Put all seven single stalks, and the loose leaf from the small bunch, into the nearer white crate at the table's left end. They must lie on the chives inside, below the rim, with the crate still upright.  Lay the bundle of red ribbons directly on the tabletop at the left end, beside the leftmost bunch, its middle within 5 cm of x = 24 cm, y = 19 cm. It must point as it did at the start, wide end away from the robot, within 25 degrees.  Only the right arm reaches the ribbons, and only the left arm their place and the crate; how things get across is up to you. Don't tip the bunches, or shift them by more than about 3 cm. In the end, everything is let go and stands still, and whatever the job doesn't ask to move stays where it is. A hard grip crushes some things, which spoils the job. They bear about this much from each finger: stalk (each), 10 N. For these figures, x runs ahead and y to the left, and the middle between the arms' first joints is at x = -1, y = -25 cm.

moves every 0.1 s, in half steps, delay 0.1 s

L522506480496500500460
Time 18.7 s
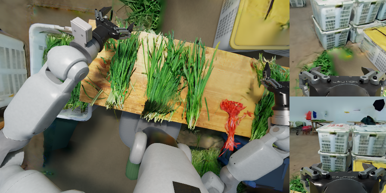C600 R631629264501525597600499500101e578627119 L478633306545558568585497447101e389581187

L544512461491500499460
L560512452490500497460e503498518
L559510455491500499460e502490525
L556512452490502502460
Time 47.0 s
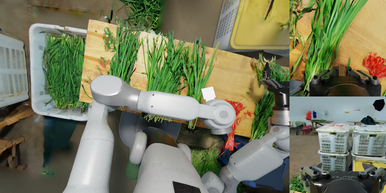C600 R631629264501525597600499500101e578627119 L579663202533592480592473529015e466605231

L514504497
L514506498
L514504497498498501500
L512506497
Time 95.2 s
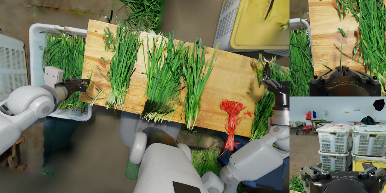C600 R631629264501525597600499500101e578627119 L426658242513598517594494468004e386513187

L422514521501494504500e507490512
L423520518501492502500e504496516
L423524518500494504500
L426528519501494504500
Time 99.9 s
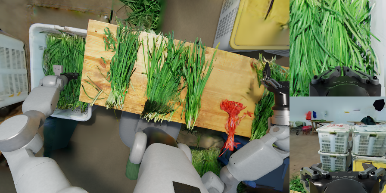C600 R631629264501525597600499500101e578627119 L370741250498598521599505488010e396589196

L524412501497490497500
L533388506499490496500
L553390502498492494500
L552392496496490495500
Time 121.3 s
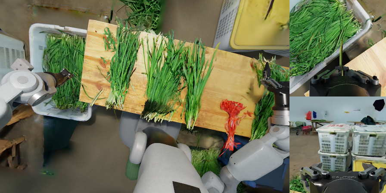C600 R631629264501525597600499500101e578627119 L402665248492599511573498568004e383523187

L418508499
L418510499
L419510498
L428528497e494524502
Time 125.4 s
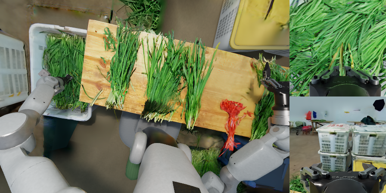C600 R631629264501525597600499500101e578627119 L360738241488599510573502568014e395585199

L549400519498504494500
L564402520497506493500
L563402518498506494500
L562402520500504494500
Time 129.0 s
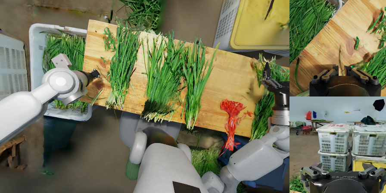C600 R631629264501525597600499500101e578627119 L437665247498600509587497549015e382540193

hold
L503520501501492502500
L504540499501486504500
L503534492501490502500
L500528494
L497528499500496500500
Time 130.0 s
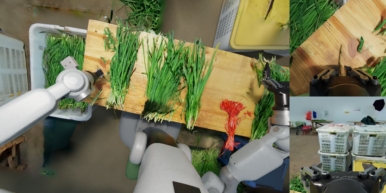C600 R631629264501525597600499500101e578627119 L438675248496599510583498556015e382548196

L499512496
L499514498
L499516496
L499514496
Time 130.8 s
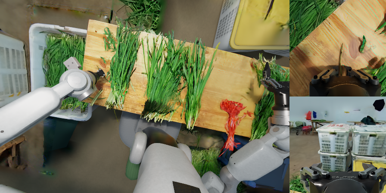C600 R631629264501525597600499500101e578627119 L438679248496599510583498556015e383551197

L499502496
L499502496
hold
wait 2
L499500498500498500490
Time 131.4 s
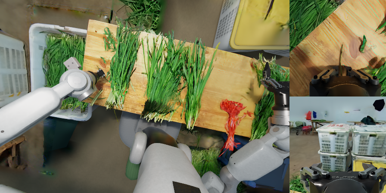C600 R631629264501525597600499500101e578627119 L438679248496599510583498556015e383551197

L499500498498498501490
L502500499498500501493
L503500503
L501498504
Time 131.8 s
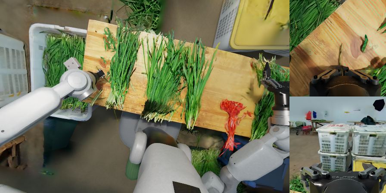C600 R631629264501525597600499500101e578627119 L437679247496600509583499556004e383551197

hold
hold
L486492508
L471484514
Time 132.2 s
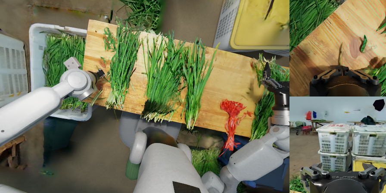C600 R631629264501525597600499500101e578627119 L437679248496599509583498556003e383551197

L451476524
L450476525
L464484517
L471450514
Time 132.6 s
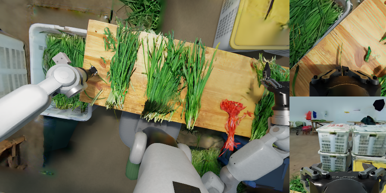C600 R631629264501525597600499500101e578627119 L430675251496600509583498556003e382544195

L470412512
L479434517
L497480503
L504502494
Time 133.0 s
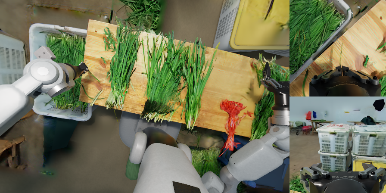C600 R631629264501525597600499500101e578627119 L425663254496599510583498556003e381536191

L500502496
L500502496
L500502496
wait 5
L470500495
L441502492
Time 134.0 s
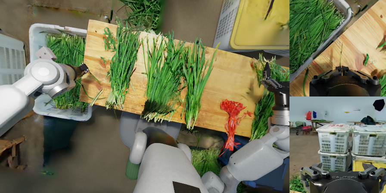C600 R631629264501525597600499500101e578627119 L425664253496600509583498556003e381536191

L421504491
L423504490
L422506488500498504500
L421506491
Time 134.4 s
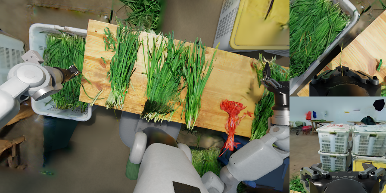C600 R631629264501525597600499500101e578627119 L412665251496600509583498556003e382529188

L425506489
L418506490
L421506491
L423514490
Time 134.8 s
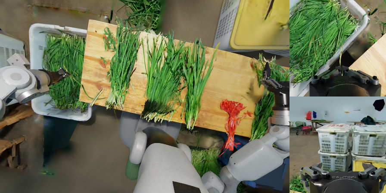C600 R631629264501525597600499500101e578627119 L398666249496599509583499556003e382524187

L425520489499498503500
L426520487
L438534490
L443548486
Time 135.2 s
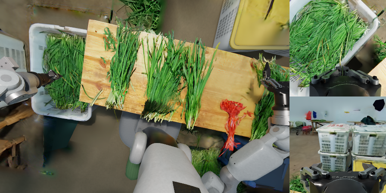C600 R631629264501525597600499500101e578627119 L384670246495599509583499556003e382524187

L449552486
L451554490
L457560489
L462560487
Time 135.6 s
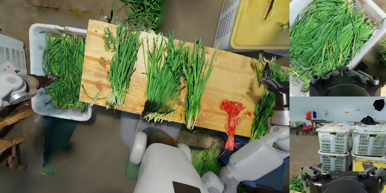C600 R631629264501525597600499500101e578627119 L376681244495600508583499556003e382531190

L463562489
L466564490
L470564489
L470564490500500504500
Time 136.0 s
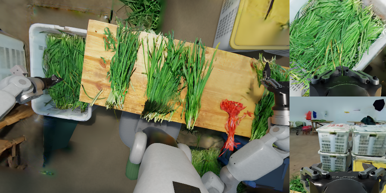C600 R631629264501525597600499500101e578627119 L370694241495600508583499556003e382541194

L471568492
L475566491
L472564490
L475566491
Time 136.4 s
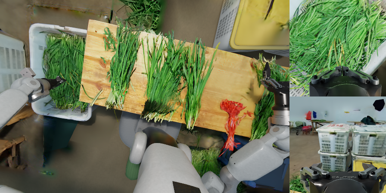C600 R631629264501525597600499500101e578627119 L366708239494600508583500556003e383553196

L477566492
L477566492
L475566491
L478562489501498504500
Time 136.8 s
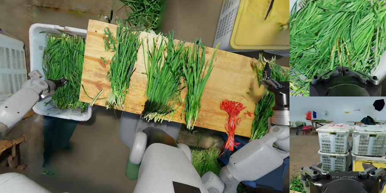C600 R631629264501525597600499500101e578627119 L364722237494599508583500556003e386566197

L481538495
L486530497
L487530499
L491532495
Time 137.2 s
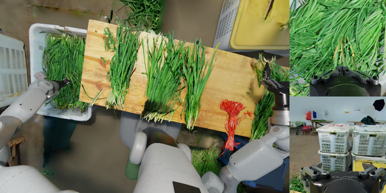C600 R631629264501525597600499500101e578627119 L361731236493599509582501557003e389575198

L488524496
L488518498
L490514497
L493514499
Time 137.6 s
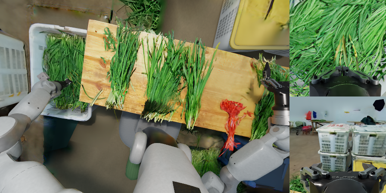C600 R631629264501525597600499500101e578627119 L360736235493599509582501557003e392581198

L493514499
L495514498
L493512499
L496506500
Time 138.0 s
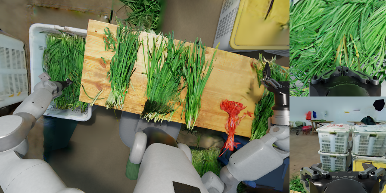C600 R631629264501525597600499500101e578627119 L360738234493599509582501557003e394584198

L496502500
hold
hold
hold
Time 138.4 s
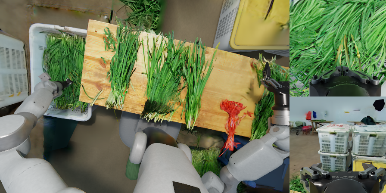C600 R631629264501525597600499500101e578627119 L360739234492599509582501557003e395585198

hold
L500496500500500500513
L500494500500500500513
L509452501500502500510
L522412502499502498500
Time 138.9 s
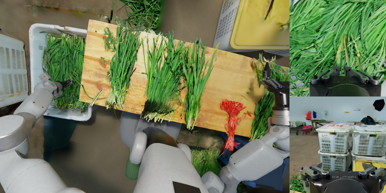C600 R631629264501525597600499500101e578627119 L360737234492599508582502557014e393582198

L534390504499504496500
L552396501499504492500
L553394502499504492500
L546392503500504494500
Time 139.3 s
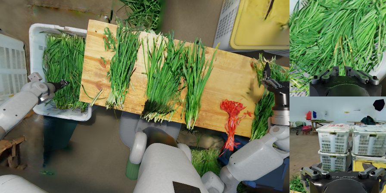C600 R631629264501525597600499500101e578627119 L364716233494600507583501555015e384559196

L551392503500504494500
L551392499500506494500
L553392498500506496500
L552394496499504496500
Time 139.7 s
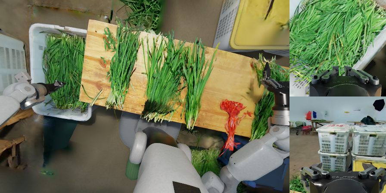C600 R631629264501525597600499500101e578627119 L371694233497600507585499552015e382538193

L561398495500504494500
L562398492500506494500
L572412482499508496500e523408487
L582424480501508497500e526418490
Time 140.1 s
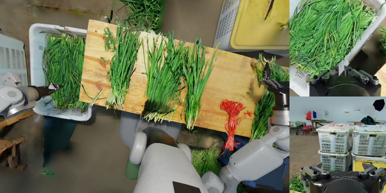C600 R631629264501525597600499500101e578627119 L381674231499600506587498550015e384519188

L587458469499506496500
L576484469499504498500
L567496473499504498500
L543496483
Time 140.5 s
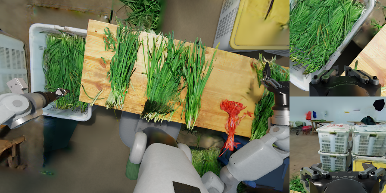C600 R631629264501525597600499500101e578627119 L396666226500600506589497546015e387509187

L533496487500502500500
L530496490
L534496488
L527496491502502499500
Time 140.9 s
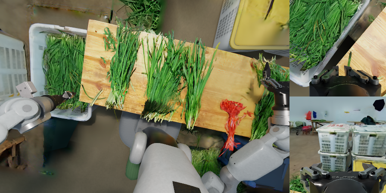C600 R631629264501525597600499500101e578627119 L403666222500600505589498545015e387509187

L521496494
L517498493
L515498494
L513498495
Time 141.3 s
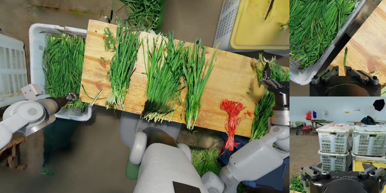C600 R631629264501525597600499500101e578627119 L407666221500600506590497544015e387508187

L515498494500502500500
L513498495
L508498499
hold
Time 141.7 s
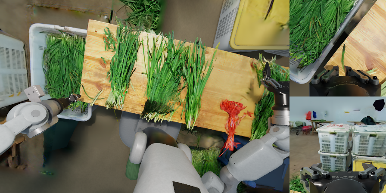C600 R631629264501525597600499500101e578627119 L409665220500600506590497544015e387509187

hold
hold
L506524504501498504500
L509542507502496506500
L512536502
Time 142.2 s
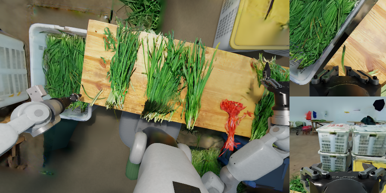C600 R631629264501525597600499500101e578627119 L410668220499600506589498545015e386511187

L501528504
L497530503
L498530501
L496524501
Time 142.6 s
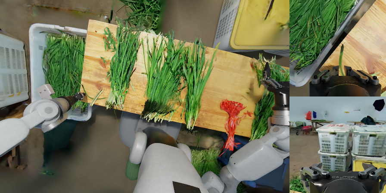C600 R631629264501525597600499500101e578627119 L411674221498600507589498545015e384518189

L497518499
L497510499
L497510499
L496514500
